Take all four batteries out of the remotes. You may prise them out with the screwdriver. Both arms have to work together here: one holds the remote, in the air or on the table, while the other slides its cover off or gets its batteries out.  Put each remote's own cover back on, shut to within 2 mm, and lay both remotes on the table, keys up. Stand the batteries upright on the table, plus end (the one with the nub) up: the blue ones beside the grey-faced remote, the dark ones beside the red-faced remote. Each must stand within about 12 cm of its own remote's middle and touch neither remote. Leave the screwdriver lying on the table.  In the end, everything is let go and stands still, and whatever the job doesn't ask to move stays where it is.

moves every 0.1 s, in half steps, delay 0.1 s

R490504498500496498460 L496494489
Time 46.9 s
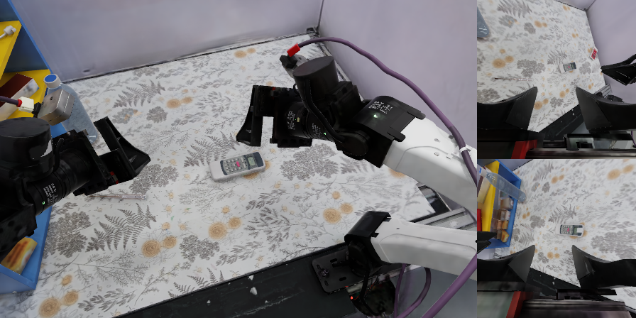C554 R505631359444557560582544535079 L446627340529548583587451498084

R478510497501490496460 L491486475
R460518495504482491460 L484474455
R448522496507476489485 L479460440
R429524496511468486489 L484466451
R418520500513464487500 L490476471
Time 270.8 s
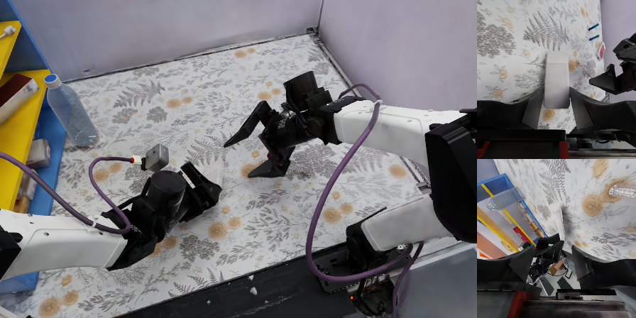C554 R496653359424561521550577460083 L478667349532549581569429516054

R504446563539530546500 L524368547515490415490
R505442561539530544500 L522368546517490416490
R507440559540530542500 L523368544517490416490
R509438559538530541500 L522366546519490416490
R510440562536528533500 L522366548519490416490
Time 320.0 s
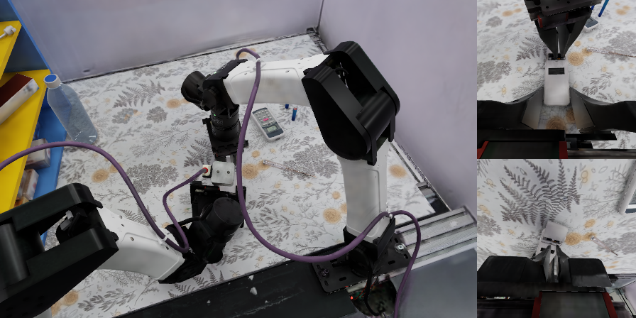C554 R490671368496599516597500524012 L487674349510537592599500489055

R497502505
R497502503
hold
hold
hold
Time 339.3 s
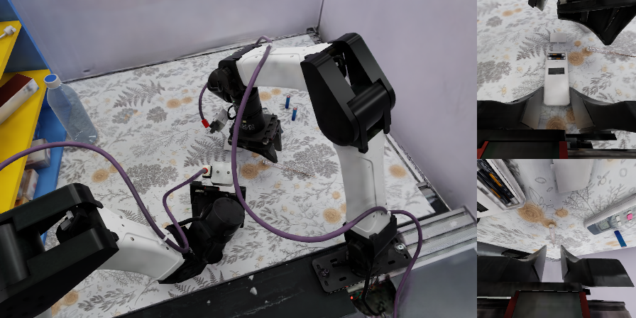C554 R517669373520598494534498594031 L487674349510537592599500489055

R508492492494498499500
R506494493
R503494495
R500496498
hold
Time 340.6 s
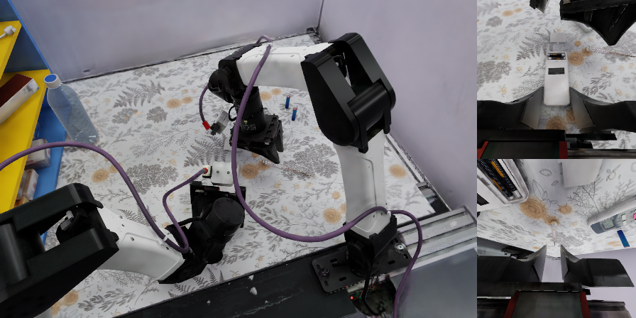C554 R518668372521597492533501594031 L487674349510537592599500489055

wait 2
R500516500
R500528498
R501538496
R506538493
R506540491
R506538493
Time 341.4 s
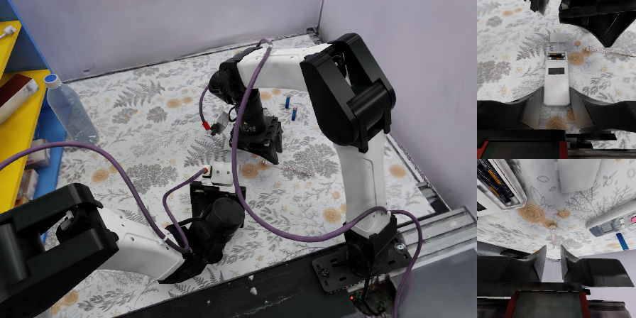C554 R517670373520598494533499594031 L487674349510537592599500489055

R506540491
R507542489495500497500
R509544490495500495500
R509544490495500495500
R509540488495500495500
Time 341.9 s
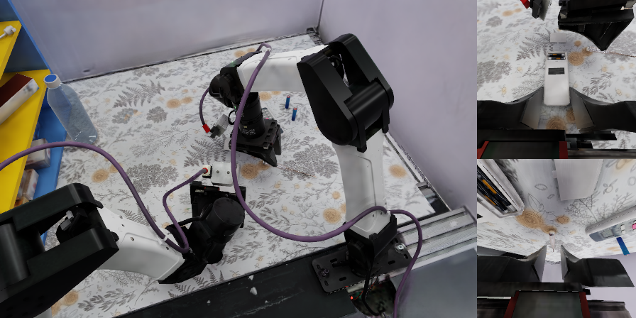C554 R517674373519598494533499594031 L487674349510537592599500489055

R509534488495500495500
R509528488495500495500
R509524488495500495500
R509524488495500495500
R509524486495500495500
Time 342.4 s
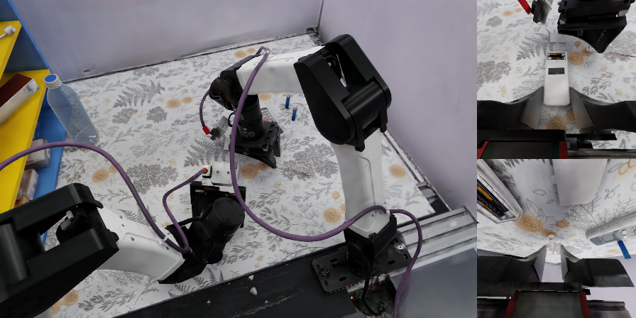C554 R517676373520598494533499594031 L487674349510537592599500489055

R509520488495500495500
R506512491
hold
hold
hold
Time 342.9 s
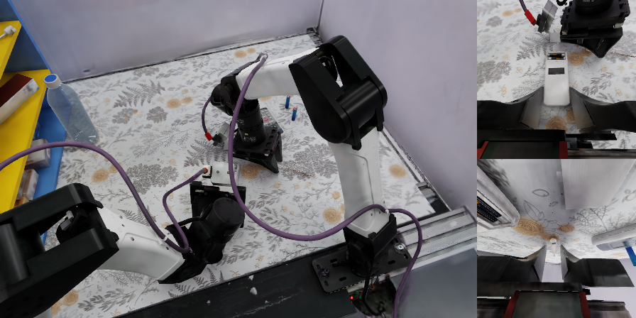C554 R518678371521597492533501594031 L487674349510537592599500489055

R500498500500500500470
R500498500500500500470
R500498500500500500480
R500498500500500500489
R500498500500500500489
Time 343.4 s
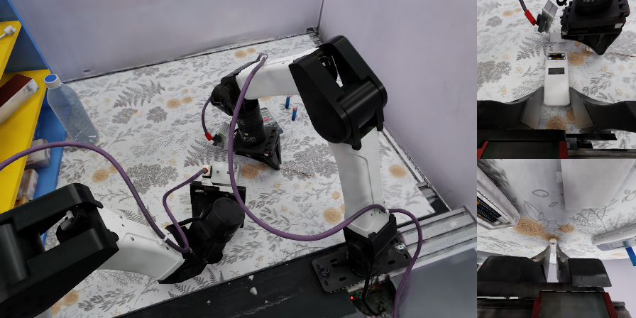C554 R518678371521597492533501594012 L487674349510537592599500489055

R500498500500500500489
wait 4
R500476500
R500454500
R500434500
R495416503
R492404506505500505490
R495400505505500505490
R475408501504494517490
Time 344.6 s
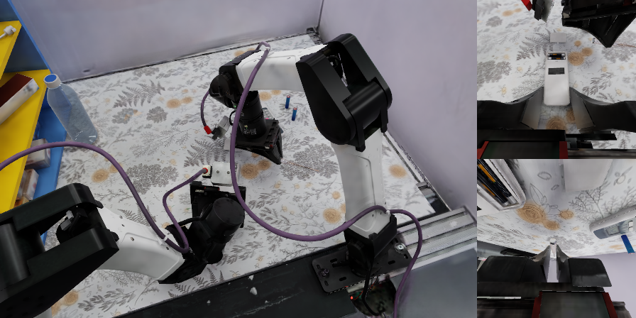C554 R518667372521597492533501594012 L487674349510537592599500489055

R453418498505490532490
R435426496506484546490
R421428496506482555490
R410428498509478559490
R401430504510478564490
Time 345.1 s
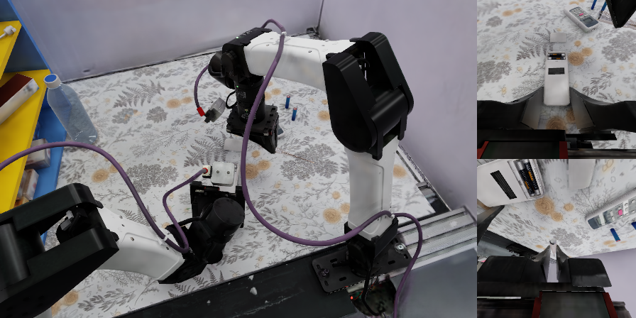C554 R511657370504600493529505596012 L487674349510537592599500489055

R398430506512476566490
R395428509511476568490
R393424510513476569490
R391422510515476571490
R397422511515476571490
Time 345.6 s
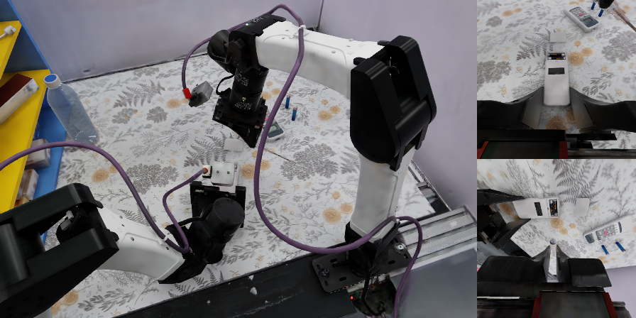C554 R499650369474596494517511598012 L487674349510537592599500489055

R403422511516476573490
R423434507516480573490
R437448504515484571490
R453458508515490571490
R457454517516494573490
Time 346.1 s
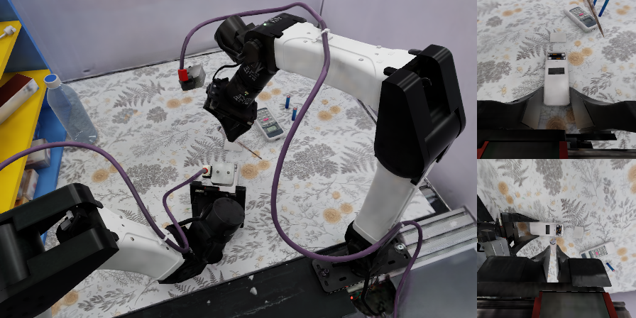C554 R489644367444582495506510599012 L487674349510537592599500489055

R459452519518494574490
R459446519518494574490
R459444519518494572490
R461444520517494570490
R465444519518494566490
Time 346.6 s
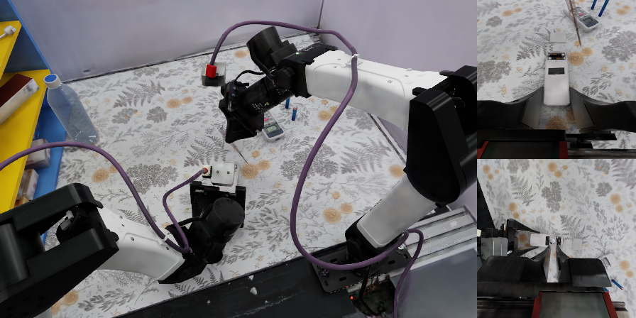C554 R488644368420561498504508600012 L487674349510537592599500489055

R469440518518494564490
R472438516520492558490
R474436515520492556490
R478438514519492552490
R481442510518494549490
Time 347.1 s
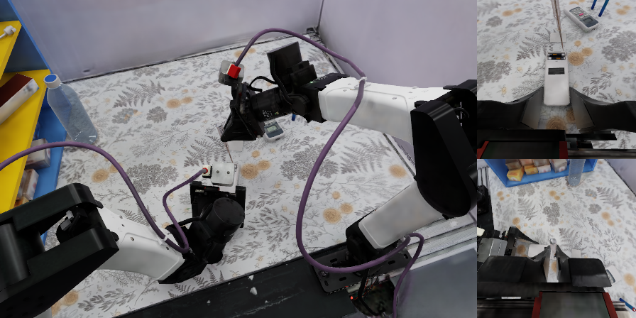C554 R486643369408538500503506600012 L487674349510537592599500489055

R486456509518494539490
R486470509518494531490
R490482510517494522490
R491492510513494515490
R493500511509496512490
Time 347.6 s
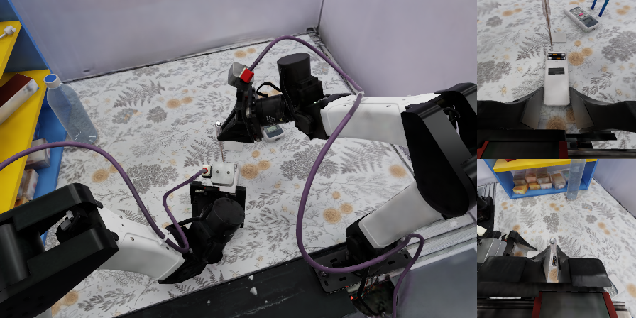C554 R484643369404527501502503600012 L487674349510537592599500489055

R496496509510496510490
R496496507508496510490
R496496507508496510490
R496500507508496508490
R499504506508498508490
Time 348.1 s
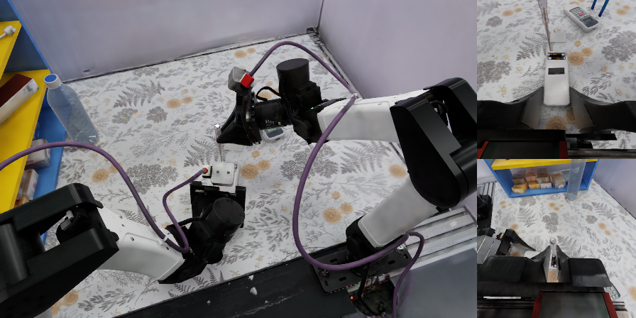C554 R484646369403526501501503600012 L487674349510537592599500489055

R499500506508498508490
R498494508508498508490
R498488510508498508490
R498484508508498508490
R498484508506498508490
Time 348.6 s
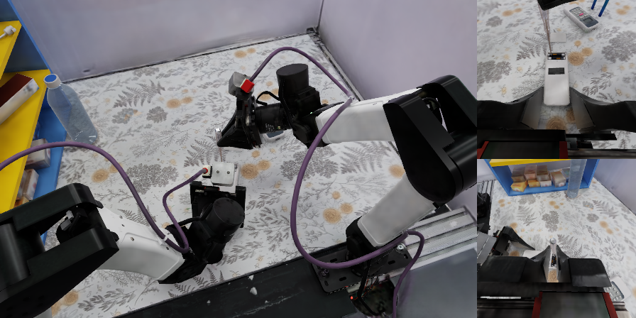C554 R484647369403526501501502600012 L487674349510537592599500489055

R498486508506498508490
R498486508506498508490
R499488506506498508490
R498490502505498505490
R498494500
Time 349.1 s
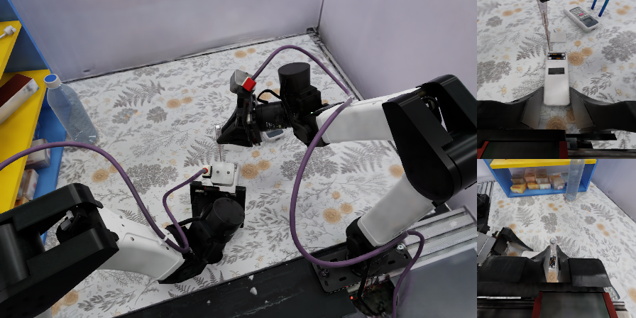C554 R484646370403522501501499600012 L487674349510537592599500489055

hold
hold
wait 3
R500508500
R500514498
R500520498
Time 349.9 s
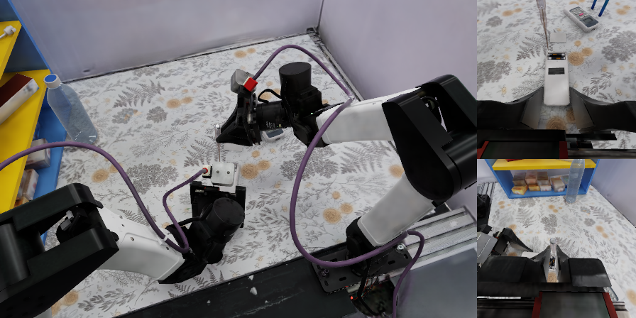C554 R484646370402522501500499600012 L487674349510537592599500489055

R498522498498498500490
R498514500
R498504502
R496502501
R493502503
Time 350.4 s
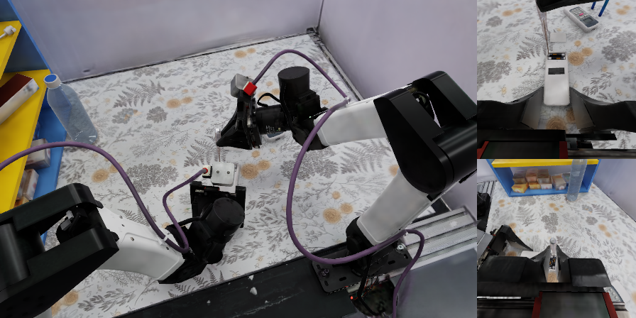C554 R484648370402522500499500600012 L487674349510537592599500489054

R489502504
R487504503
R489504504
R489504502
R493502503
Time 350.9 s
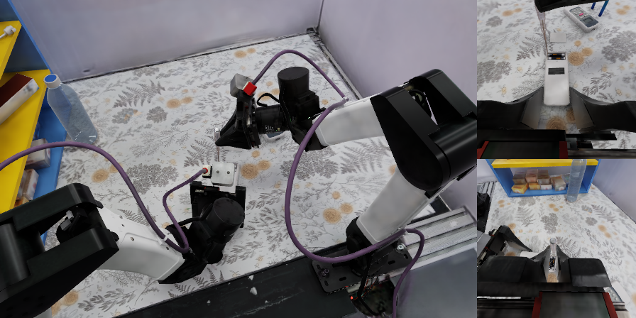C554 R483649370402521499499500600012 L487674349510537592599500489054

R491498502
R493498503
R493498503
R495498505
R495498505
R497496505
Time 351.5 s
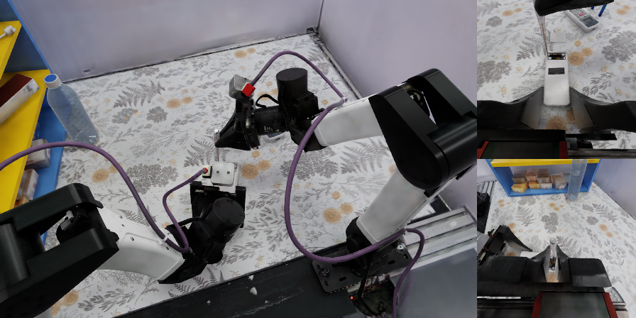C554 R483650370402522500500500600012 L487674349510537592599500489054

R497494505
R497494505
R497494503
R498496502
R498496502
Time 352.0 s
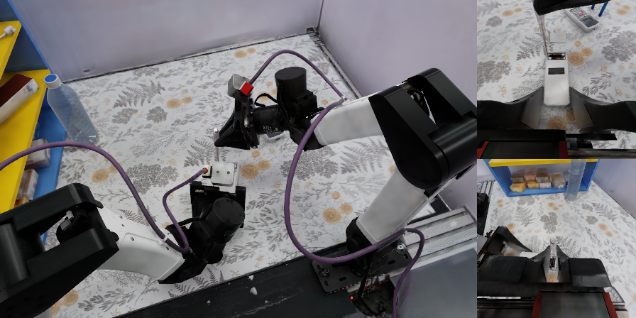C554 R482649371403523500500501600012 L487674349510537592599500489054

R498496502
R500496502
R498496502
R500496500
R500496500
R500496500
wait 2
R500502500
R500508498
R500508498
R500514498
R503520495
R503520495
R504518493
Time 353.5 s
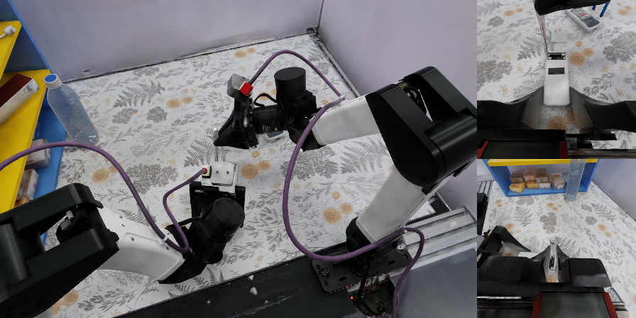C554 R482650371402522500500500600012 L486674349509537593600500490054

R506516491
R506516491
R506516491
R506514491
R504514493
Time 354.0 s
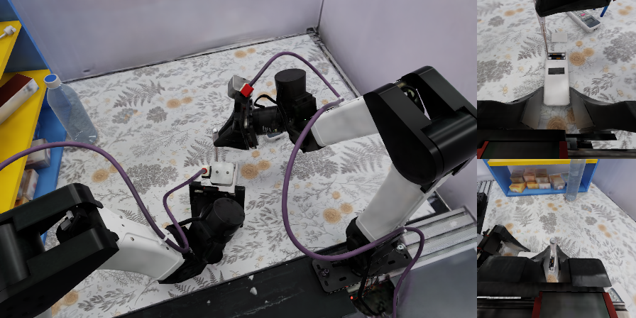C554 R482650371402521501500499600012 L486674349509537593600500490054

R504512493
R503510495
R503510495
R503508495
R503508497
R503508497
R503508497
R503508497
R503508497
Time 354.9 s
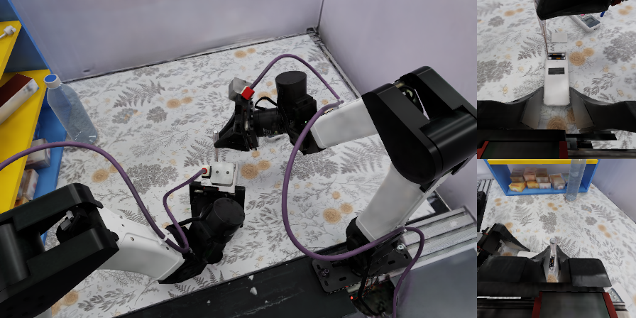C554 R482651371402521500500498600012 L486674349509537593600501490054

R503508497
R503506497
R503506497
R503506497
R501506496
R501504496
R501504496
R502504498
R502504498
R501504496
R501504496
R501504496
R502504498
R502504498
R502504498
R494504499498500491490
R488504499495500485490
R483506502495502476490
R481506504494502474490
R481508504496502472490
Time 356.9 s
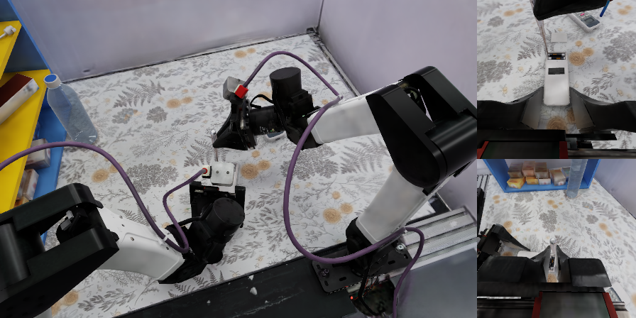C554 R480651371405530500500499600012 L486674349509537593599500490054

R481508504496502472490
R487508503497502479490
R487508503497502479490
R485508505497502479490
R487508505496502483490
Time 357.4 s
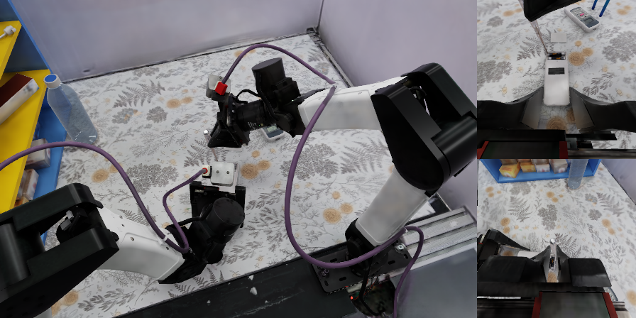C554 R478651371409541500500500600012 L487674349510537593599500489054

R485508505494502480490
R485510505495502478490
R487510505496502483490
R491508504496500489490
R495504505
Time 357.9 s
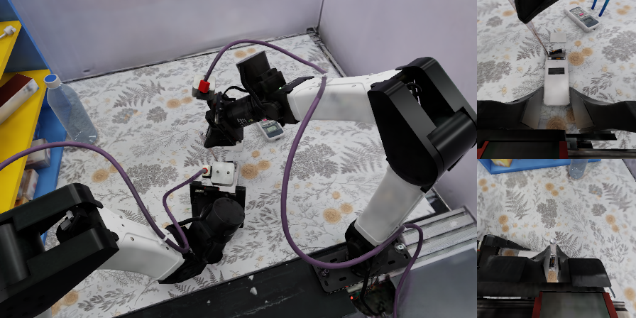C554 R476653371414551499500502600012 L487674349510537592599500489055

R494502509
R491500510
R491500512
R491500510
R491500510
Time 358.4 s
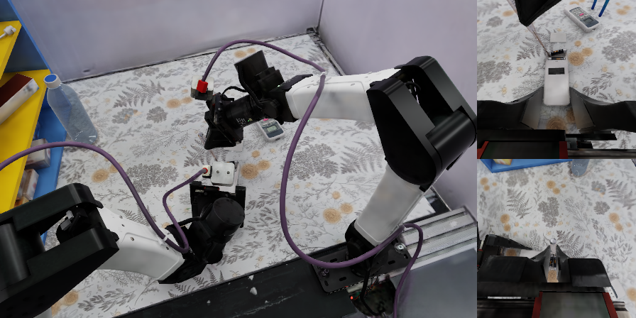C554 R476653371415552498500504600012 L487674349510537592599500489055

R494500509
R494500509
R496500507
R496500507
R496500507
R496500507
R496500507
R496500507
R497500505
R497500505
R497500505
R497500505
R490482506
R484466507
R480450508
R477434509
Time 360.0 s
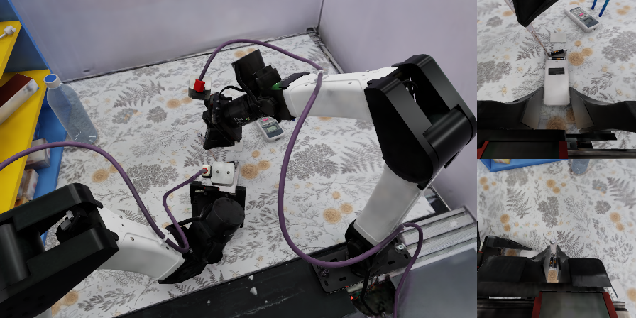C554 R475653371416555497501505600012 L487674349510537592599500489055

R477432509506500508490
R477436509508500512490
R480444508509498514490
R482446508509498514490
R482446508509498514490
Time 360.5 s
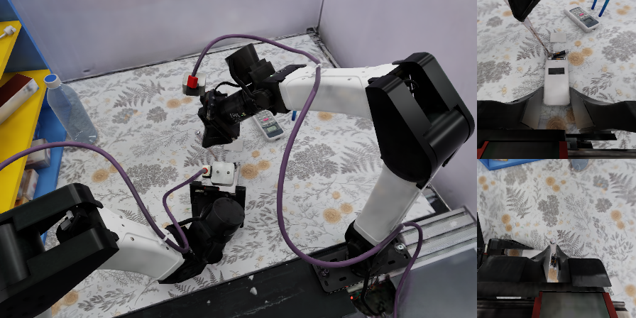C554 R475651371418558497502507600012 L487674349510537592599500489055

R481446510509498514490
R481448510511498515490
R483452511511498515490
R486458509511498515490
R488466509509498512490
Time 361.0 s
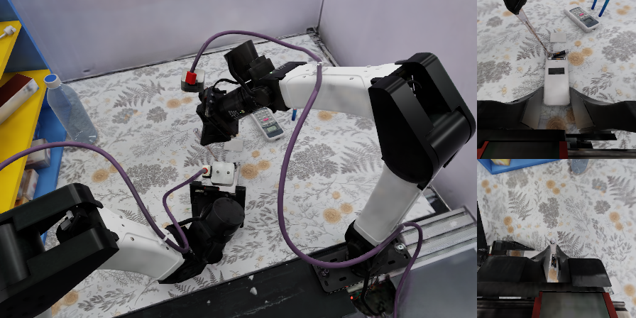C554 R474647371417555498501506600012 L487674349510537592599500489055

R490478508508498510490
R494490507505498505490
hold
R500504500
R500506500
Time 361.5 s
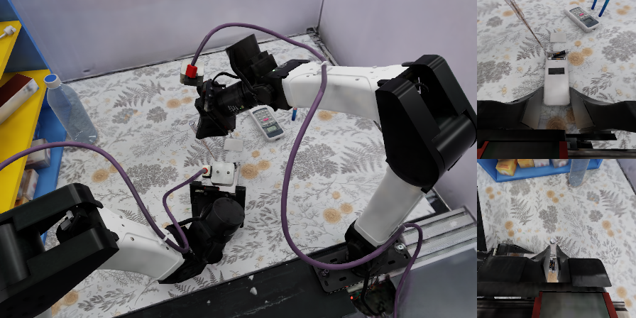C554 R472644371414552499500503600012 L487674349510537592599500489055

R502506500
R502506500
R502506500
R502506498
R502506500
R502506500
R502506498
R515504497499504487490
R530502495499506475490
R545498492500508465490
R557494493502510457490
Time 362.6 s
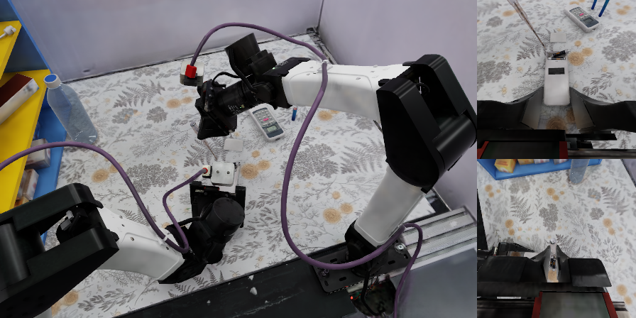C554 R474644371418557499501503600012 L487674349510537592599500489055

R568496489501512451490
R577500487500512445490
R581510486499514440490
R585516487500514438490
R591532488496516437490
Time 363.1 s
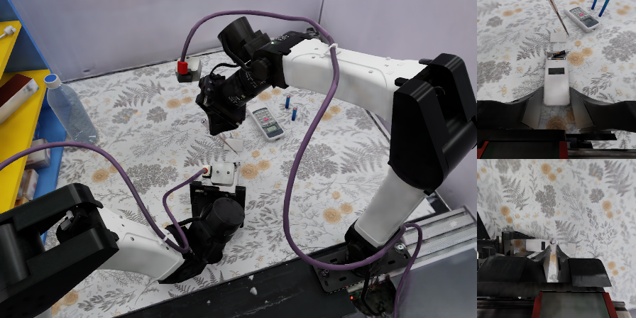C554 R482641370434575504507500600012 L487674349510537592599500489055

R596544493490518436490
R597558498486518435490
R592568501485518433490
R592572501485518433490
R594568503486518435490
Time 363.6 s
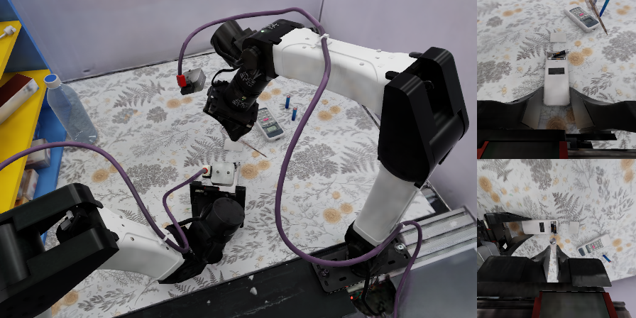C554 R494648370461592503515502599012 L487674349510537592599500489055

R594562503488518438490
R594558503488520438490
R593554505488522438490
R595552507488522436490
R595550505488524436490
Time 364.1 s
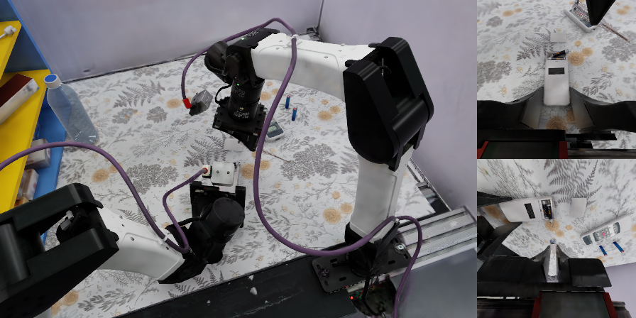C554 R504659371490599499522503598012 L487674349510537592599500489055

R596546503486524435490
R582550500490520446490
R570548498493516459490
R559544495497512469490
R555540494498510475490
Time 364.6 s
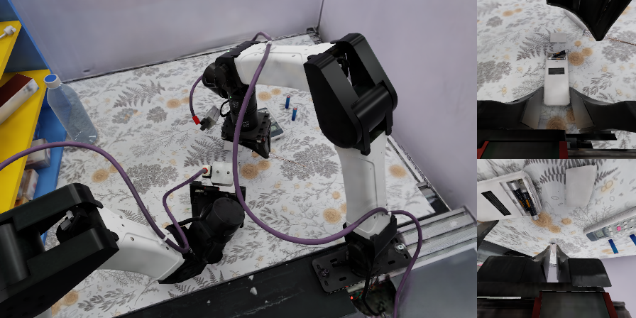C554 R511668373511599495529502596012 L487674349510537592599500489055

R551544491495508476490
R549538491495508478490
R545534490494508480490
R543530489496508481490
R541532489494506480490
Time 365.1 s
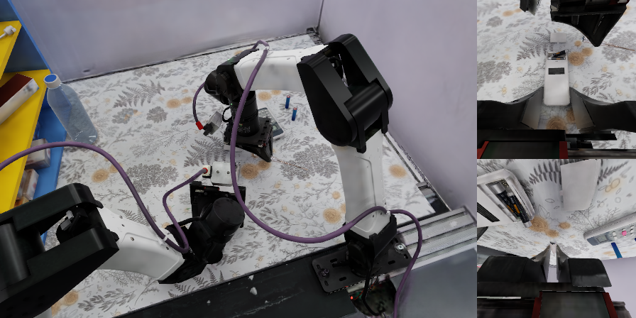C554 R512672374513599495530501595012 L487674349510537592599500489055

R544534487494506480490
R544536485494506480490
R544528485494506480490
R544520485494506480490
R542516487494506482490
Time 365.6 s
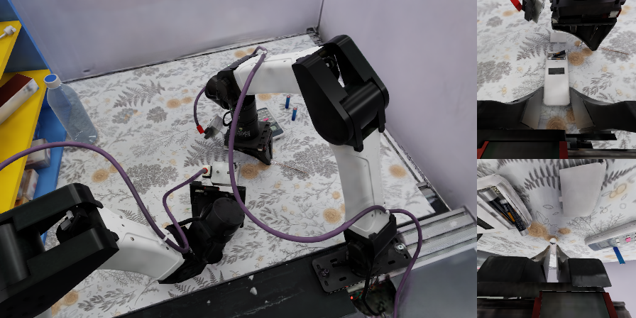C554 R512676374513599495530501595012 L487674349510537592599500489055

R542514485494506482490
R542512485494506482490
R545512484494506480490
R540510485494506482490
R529506488495504487490
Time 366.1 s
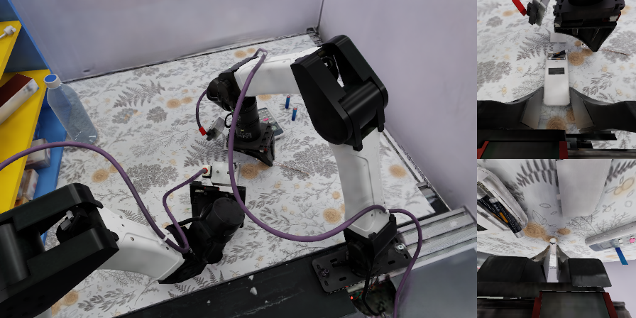C554 R516678373518598494532500595012 L487674349510537592599500489055

R519500490496502491490
R510496494
R503498495
hold
hold
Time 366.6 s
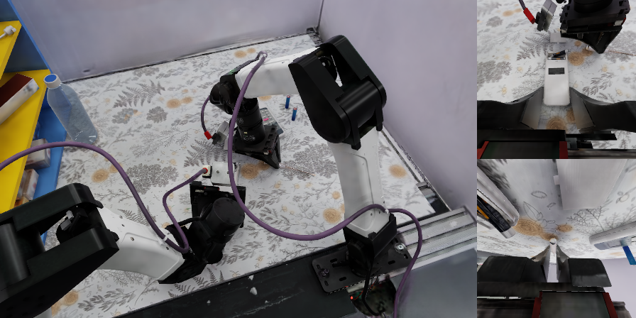C554 R518677372522597492533500594012 L487674349510537592599500489055

hold
hold
R498500500500500502535
R498500500500500502535
R498500500500500502532
